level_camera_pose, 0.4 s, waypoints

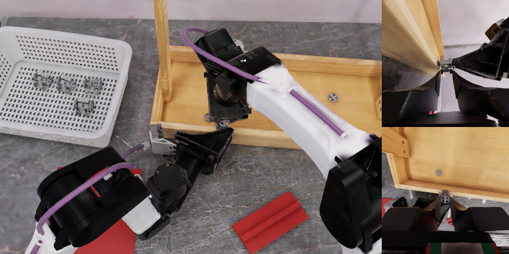R 69 735 422, -3 91 40, 100 -1 8, 24. L 71 767 390, 47 1 88, 2 -100 0, 31. Camera 841, 0 88 47, 100 0 0
R517684355497591540600499508024 L518692348547501588502400500031

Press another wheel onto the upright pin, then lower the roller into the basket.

R517684355497591541600500508037 L518692348547501588502400501000
